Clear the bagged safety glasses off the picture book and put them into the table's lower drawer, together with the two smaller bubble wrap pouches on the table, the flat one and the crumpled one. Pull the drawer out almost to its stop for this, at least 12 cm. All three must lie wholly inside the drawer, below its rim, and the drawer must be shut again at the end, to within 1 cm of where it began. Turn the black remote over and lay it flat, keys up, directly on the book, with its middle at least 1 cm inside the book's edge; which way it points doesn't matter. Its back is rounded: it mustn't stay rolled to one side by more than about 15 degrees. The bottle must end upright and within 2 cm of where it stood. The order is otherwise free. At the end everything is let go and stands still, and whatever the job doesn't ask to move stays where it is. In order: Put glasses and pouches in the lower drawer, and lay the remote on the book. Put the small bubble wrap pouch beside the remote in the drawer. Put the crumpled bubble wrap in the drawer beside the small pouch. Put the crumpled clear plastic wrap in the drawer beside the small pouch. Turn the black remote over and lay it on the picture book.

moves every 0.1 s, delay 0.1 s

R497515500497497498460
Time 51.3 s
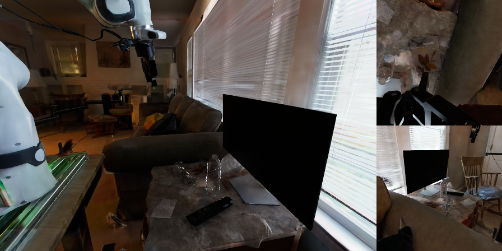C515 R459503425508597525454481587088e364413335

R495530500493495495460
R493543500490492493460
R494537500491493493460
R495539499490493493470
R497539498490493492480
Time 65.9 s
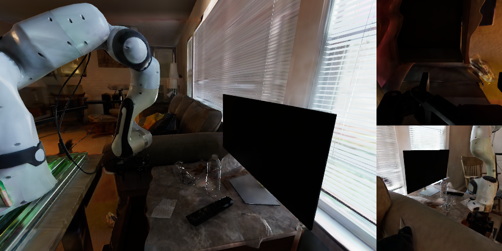C515 R426627433498600510402500480088e447467384

R548447464504502496500
R541459459502504496500
R534469458501505496500
R523479469501504497500
R521483470501505497500
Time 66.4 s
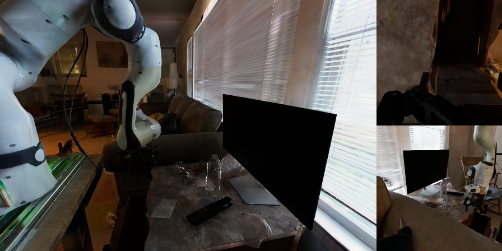C515 R442614420503599513402505483088e447453371

R523485469501506497500
R526485465501508497500
R523486472501507497500
R524487470501508497500
R525488468501508498500
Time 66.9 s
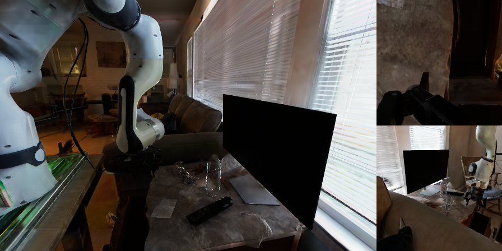C515 R448612409505599513401507488088e449450362

R528489465501509498500
R523490472501507498500
R523492469501508499500e501494473
R524494466502508500500
R527496462502509501500
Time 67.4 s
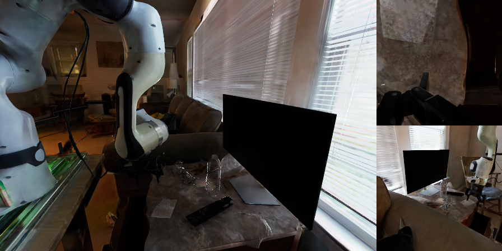C515 R457611396508599513400508497088e450449352

R522496470502506501500
R524499469502506501500
R527502469503506501500
R529504467503506502500
R525505472503506502500
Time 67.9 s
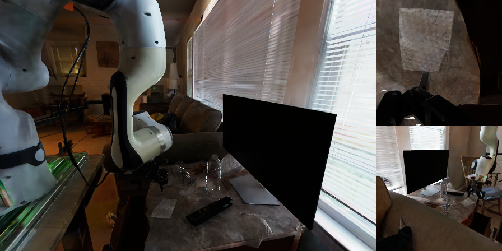C515 R464611383507599514400507507088e451449342

R523507474503505503500
R520508480502504502500
R518508483502503502500
R517507485502502502500
R515506488502502502500
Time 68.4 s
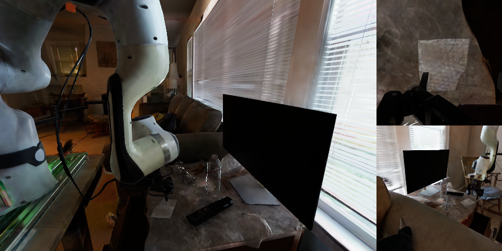C515 R469612375506599515401504513088e452451337

R514505489
R513505491e504509493
R513504492502501501500e504508493
R512504492
R512504491502502501500
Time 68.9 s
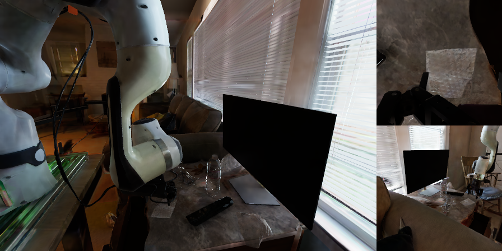C515 R472614370505599515401503515088e453453335

R511504493
R510503496
R509502499
R508502500
R508501500
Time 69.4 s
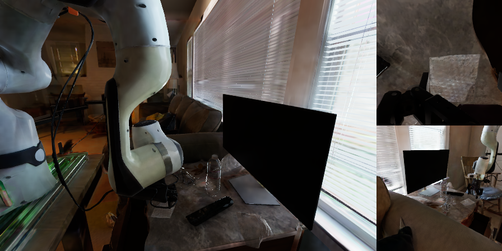C515 R472614369505599516401502516088e453454334

R508501500
R507501500
R504502500
R502501501
hold
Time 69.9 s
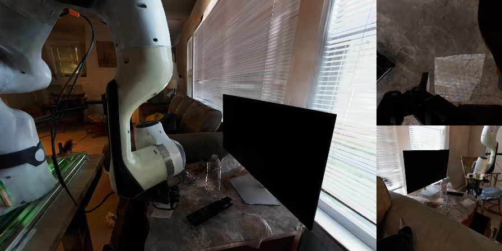C515 R475614368505598517401502517088e454455334

hold
hold
hold
hold
hold
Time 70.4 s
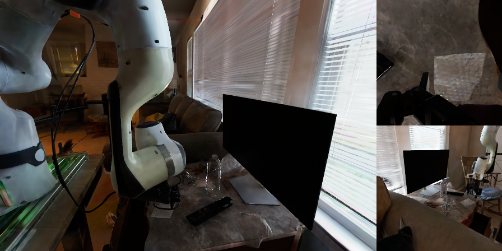C515 R474615369504598517401502516088e454456334

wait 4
R501514500501500500500
R501529501502498500500
R501532501
R501534502502498499500
R501531502502498499500
R503526503502498499500
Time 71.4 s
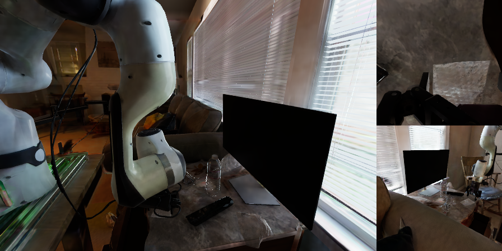C515 R474621369504598517401501516088e456461332

R504521503502498499500
R504515503501498498500
R504510503501498498500
R503506502501498498500
R503504501500498498500
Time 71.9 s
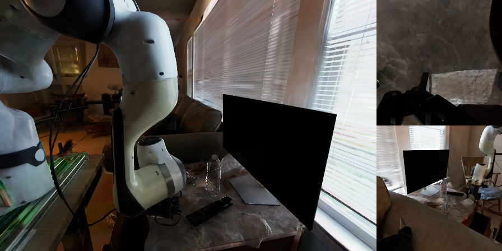C515 R474627369503598519401500516088e458467329

R503503500
R502503500
R502502500501498498494
R501502500501499499494
R500501500501500500492
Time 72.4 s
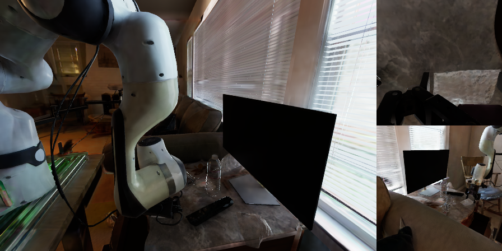C515 R475627370505598519401502514082e458467328

hold
R500499501500500500494
R500498502
R500498501500500500483
R499498500499500500485
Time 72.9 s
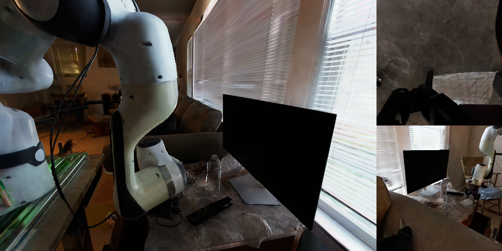C515 R475627370505598520401502514077e458468327

R499485499499501500485
R499471499499502500485
R499458499
R498447499499504501490
R497456498499504501490
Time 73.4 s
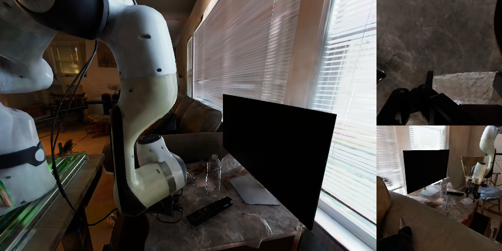C515 R476622370505598521401502514077e457464328

R496468497498504501490e487466513
R495480498498504501490
R492488497499503501490
R493492496
R495493495e496491504
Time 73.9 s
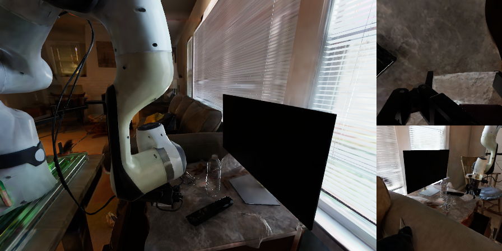C515 R476615371505598520401502515077e454457330

R498494496e497492505
R499494497
R500496499
R500498501
R500500501
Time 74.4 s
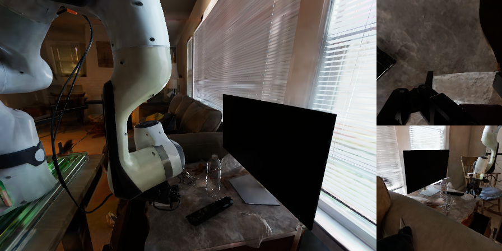C515 R475613369505598519401502517077e453455331

hold
hold
hold
R502501500
R502501500
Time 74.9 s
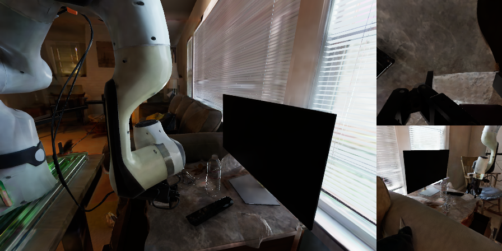C515 R474613369505598519401502517077e453454332

R502501501
R502501501
hold
hold
R499502501
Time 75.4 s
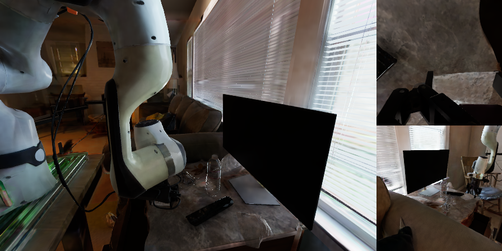C515 R475613369505598519401502517077e453454332

R499502501
R499502501
R485502498497508503490
R472502496494515505490
R460502494491521506490
R454501493488524506490
R453497490487526505490
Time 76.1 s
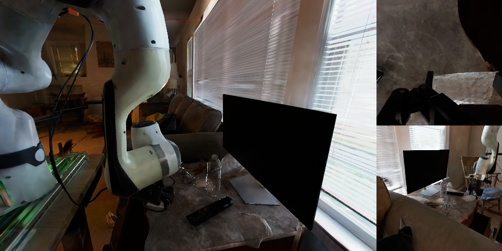C515 R467616369501599515405497532077e453454334

R454493488486526505490e486475507
R457490486485526504490
R459489487485526503490
R461489487485526503490
R463490488484526503490
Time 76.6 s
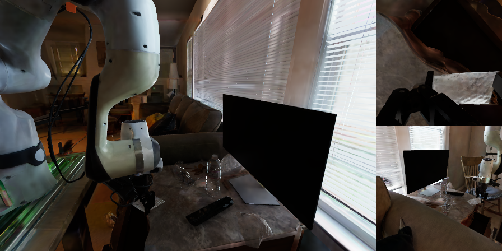C515 R452616367497600501421497561077e452450337

R466490489484526503490
R468490489483525502490
R469491489483525502490
R470492489483525502490
R470500489483525502490
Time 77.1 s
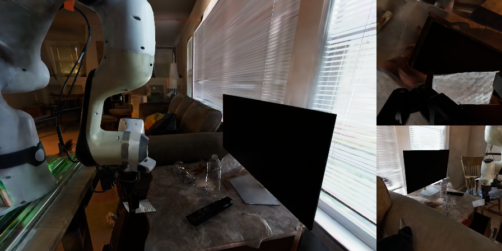C515 R443616366491599488442504581077e451448341

R469508489483525501490
R473522492486518500490
R476535495490513500490
R481546498493508500490
R487541497495505500490
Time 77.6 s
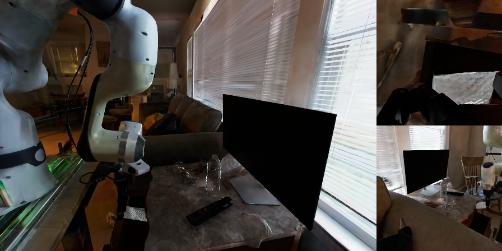C515 R436621365487597477464517592077e453452346

R491545497496502499490
R494548497498499498490
R496552498498497497490
R496543498498498498490
R496545500499498498490
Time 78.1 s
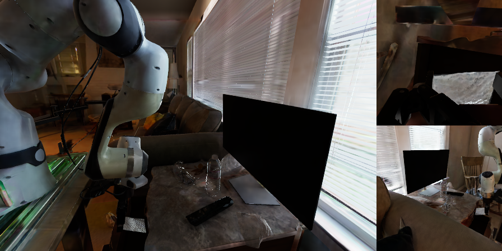C515 R434638366490597476465519592077e460470349

R496547501499497497490
R497551501499497496490
R496543500499497497490
R498544504500497495490
R501545507501497493490
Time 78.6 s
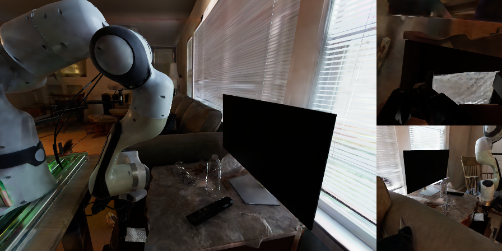C515 R434651367494597477463519591077e463484350

R503548511502497491490
R501537510501498494490
R504535516502498490490
R511534522504497485490
R511528522504498485490
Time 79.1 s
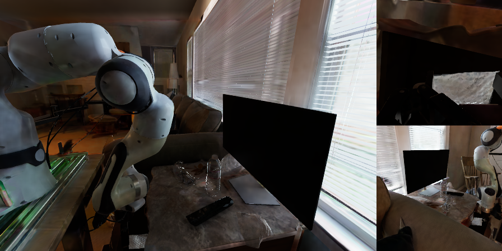C515 R436665370505598480461520590077e463497351

R509527524504500487490
R507525523504501489490
R507523522504502490490
R504519518503502492490e495521512
R501517516502503495490e495517513
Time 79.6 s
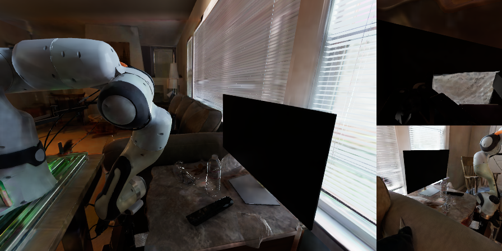C515 R440675379522597488464520591077e462507353

R499514514502503498490
R499511512501503499490
R498510510501504500490
R497509509501504501490
R496508509501504501490e497508508
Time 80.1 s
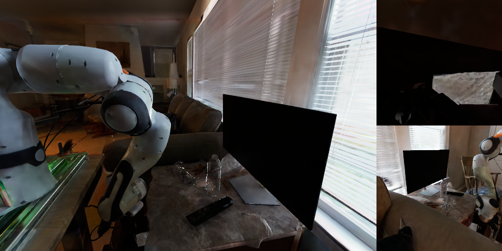C515 R441679382524597489467518593077e460511356

R495508509502504501490e496507510
R495507508501503501490
R495505505
R495503501
R495502499499501501514
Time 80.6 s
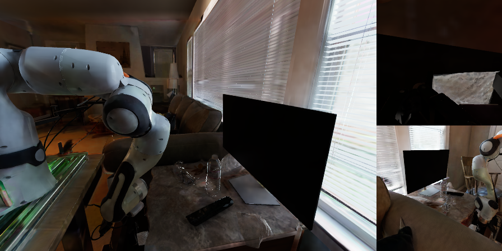C515 R441681386523597491470516594077e459514358

R496502497499501502511
R496501498499501501511
R498501498e499499506
R498500499e499499506
hold
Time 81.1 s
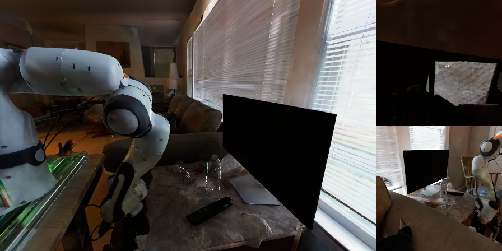C515 R440681385522597491470516594088e459514358

hold
hold
hold
hold
hold
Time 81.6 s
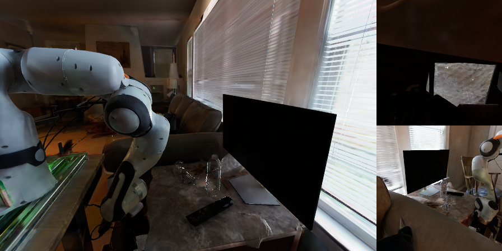C515 R440681385522597490470517594088e459514360

hold
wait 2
R498475504500497500500
R496451508499494500500
R496428509498493500500
R498412508498492500500
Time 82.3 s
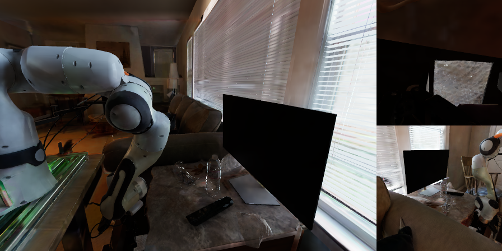C515 R439677386522597490469516594088e459510360

R500428503498493499500
R504426496497494499500
R505424491496496500500
R506416490496496501500
R508409491496496501500
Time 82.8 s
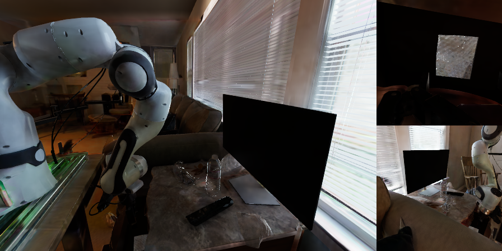C515 R440651389521597490466517592088e460484363

R507429491497496500500
R509428489497496499500
R510426487497497500500
R522426485498503500500e470425474
R537424483499508499500e466425469
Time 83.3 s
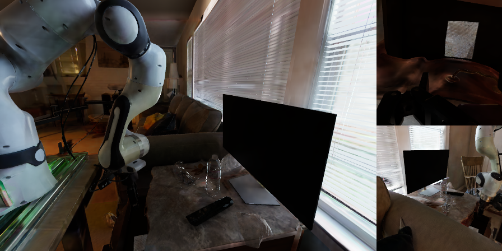C515 R445627388520597488467518593088e454460361

R546439480500511498500
R547454478500512498500
R544468477501513498500
R528482481500509500500
R528488483500509500500
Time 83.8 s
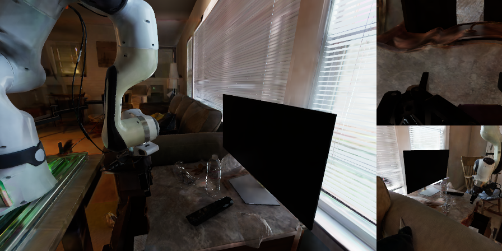C515 R461611385520597487485517597088e447444354

R533490484500510500500
R541489485501512499500
R533491486501508500500
R534491485501509500500
R535491484501511500500
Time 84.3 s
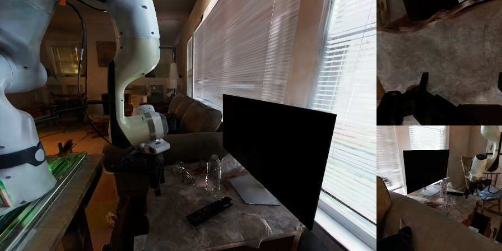C515 R475607382519597486503514599088e446442350

R540491483501513499500
R544491483501514499500
R546491482501515499500
R541493482501514500500
R541495482501515500500
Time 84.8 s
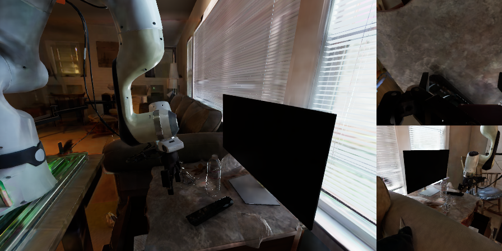C515 R491603379518597485526510596088e446442346

R540497482502516500500
R534500484501514501500
R535503484501515501500
R537505484501517501500
R530507485500513502500
